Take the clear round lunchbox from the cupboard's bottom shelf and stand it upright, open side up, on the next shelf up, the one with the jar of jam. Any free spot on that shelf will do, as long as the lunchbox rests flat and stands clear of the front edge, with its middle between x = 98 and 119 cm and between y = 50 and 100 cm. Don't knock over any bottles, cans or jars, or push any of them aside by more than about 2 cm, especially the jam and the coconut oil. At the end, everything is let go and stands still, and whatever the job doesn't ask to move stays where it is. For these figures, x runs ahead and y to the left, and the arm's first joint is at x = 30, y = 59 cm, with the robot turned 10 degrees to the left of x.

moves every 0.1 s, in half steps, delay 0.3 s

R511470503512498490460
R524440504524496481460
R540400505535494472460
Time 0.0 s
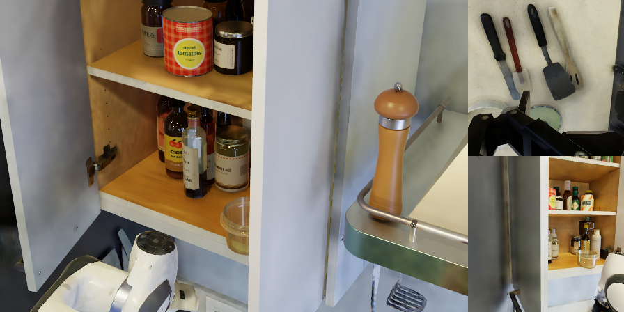C530 R452789544488598517423480560089e425708418

R549370497540494466460
R556356496543494463465
R565354495543494463476
R569356499543494463487
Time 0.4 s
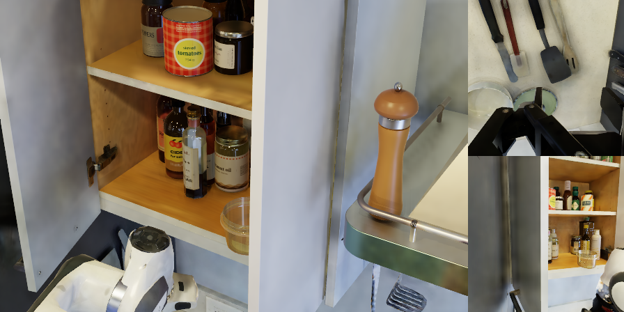C530 R456778547496595529420479557054e423709413

R572362505540494463500
R575364513540494463500
R577364520539494462500
R579364530537494464500
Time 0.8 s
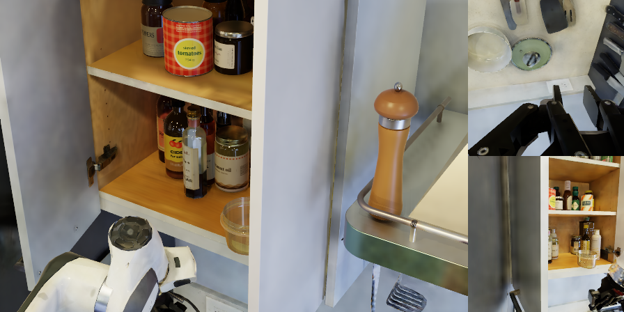C530 R464755549510586551415480550031e419713403

R582366539537494464500
R584372551537494464500
R587378565537494464500
R580402576532496467500
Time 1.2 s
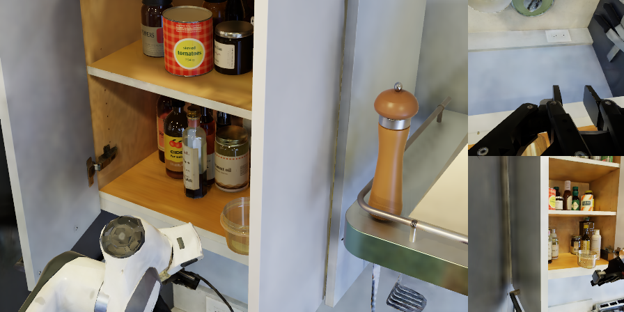C530 R474735553521570568411485543031e418715400

R573424583526496470500
R562442583522496474500
R546458568516496480500
R539470561514496483500
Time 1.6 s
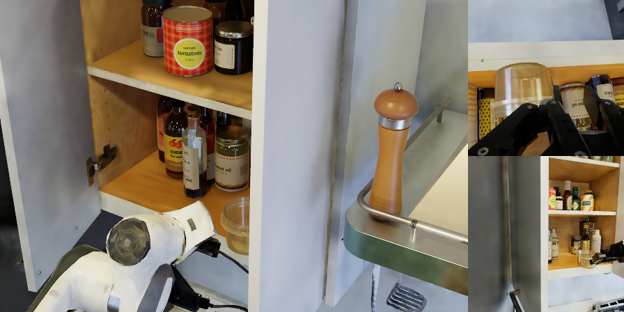C530 R485720561530551581409491540031e421712404

R533476556512496484500
R530480550512496484500
R525484546511498486500
R522486540508498488500
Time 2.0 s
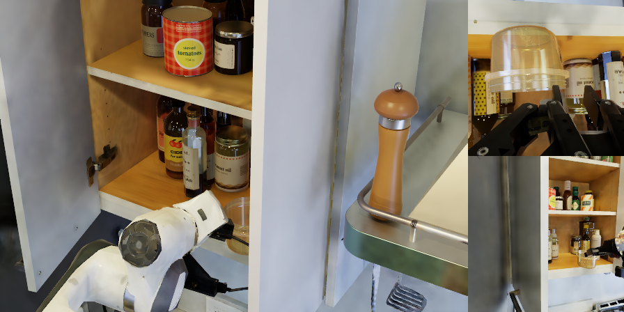C530 R490716570532541585408494538031e425709412

R519486535507498490500
R518484531507498490500
R516484526507498490500
R518486525505498491500
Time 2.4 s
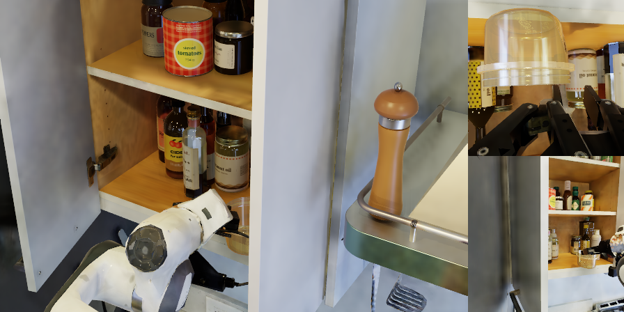C530 R492716575533536587407496537031e428708416

R516486526505498491500
R513486521503498491500
R512486517501498493500
R509486511
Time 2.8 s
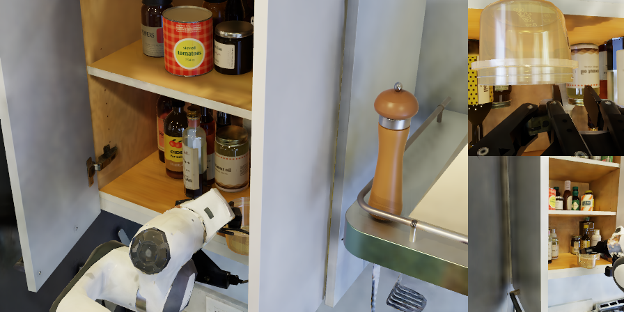C530 R494715578534532588407497536031e430707419

R509486508
R507488507
R507488507
R507490507
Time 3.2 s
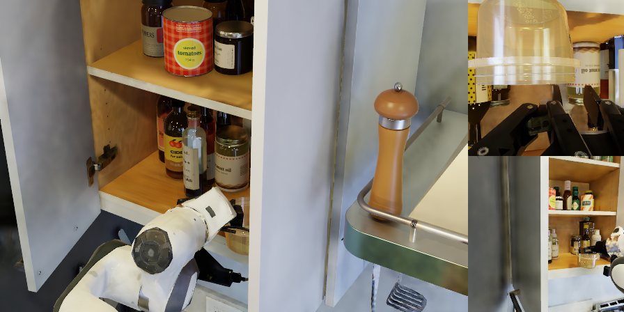C530 R494715579534532589407498536031e431706420

R506494505
R503498503
hold
hold
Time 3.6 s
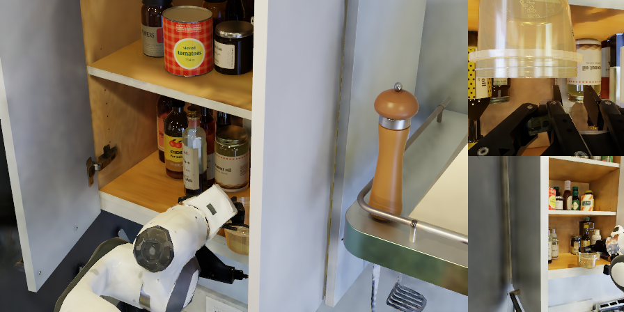C530 R495713580534531589407500536031e431706421

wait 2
R499506507
R496512516
R498520523
R499526527
R501522523
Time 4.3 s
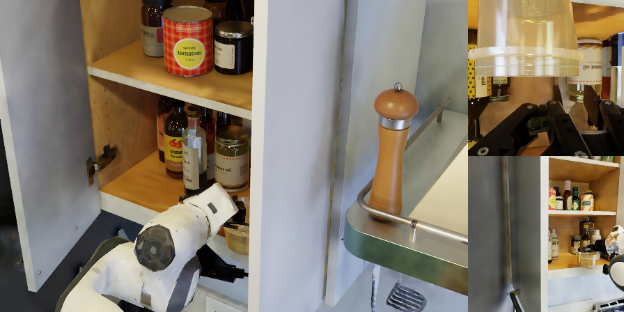C530 R495714581534531589407500536031e432706422

R502516518
R500508511
R500500506
R499498501501502501470
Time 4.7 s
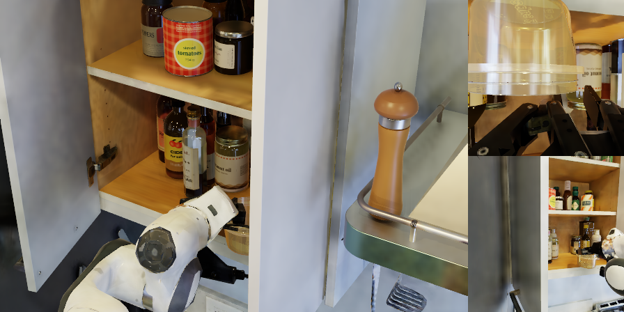C530 R495717584534531589406501535031e432706425

R499498501501502501470
R497498500501502501473
R499500501501502501483
R500500500501502501494
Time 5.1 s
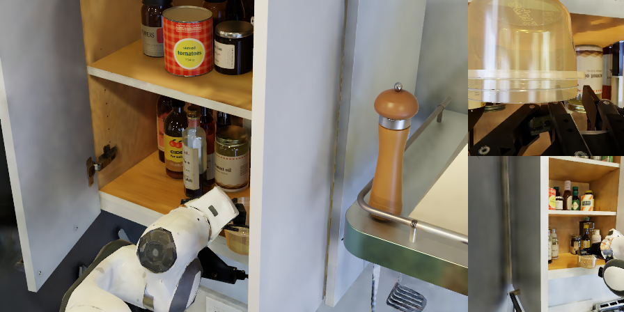C530 R496718585534530589406501535017e433706426

hold
hold
hold
hold
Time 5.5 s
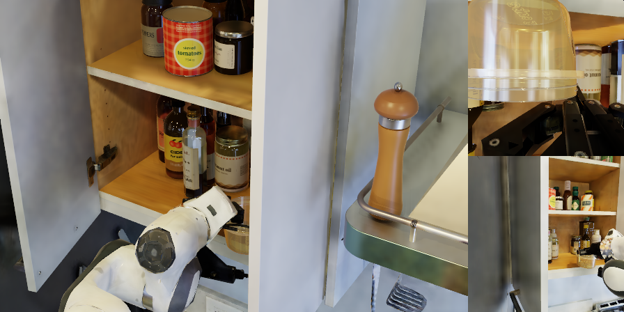C530 R495717585534530589407501536004e432706426

hold
hold
hold
R499494499
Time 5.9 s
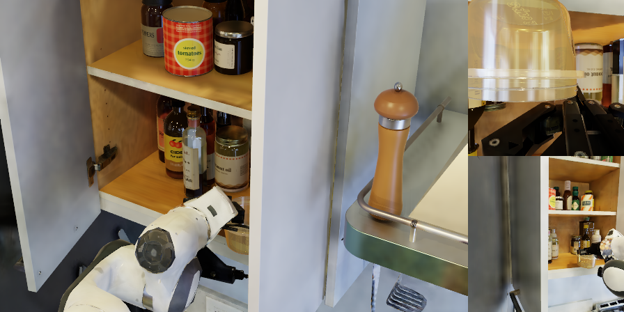C530 R495717585535530589407500536004e432706426

R499484499
R499474499
R499466499
R499472499
R499482499
R499492499
hold
R500500497494498503496
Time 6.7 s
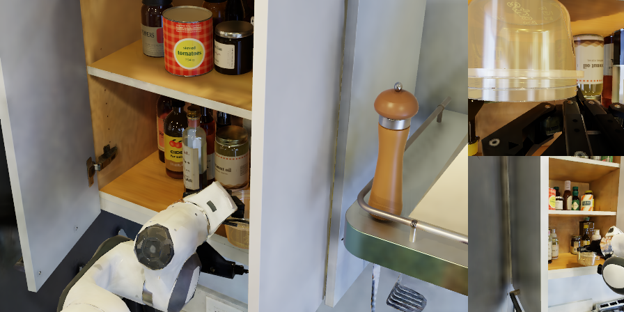C530 R495713585535528589407500537004e432706426

R500500497494498503496
R500496497
R498496496
R498498496
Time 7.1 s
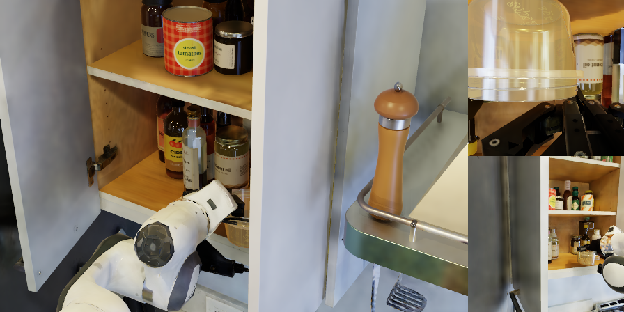C530 R495713585535529589407500536004e432706426

R497500497
R496502499
R496502499
R496502499
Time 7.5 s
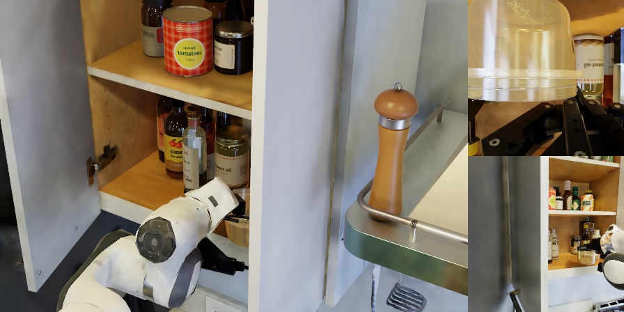C530 R496713585534531589407499536004e432706426

hold
hold
hold
hold
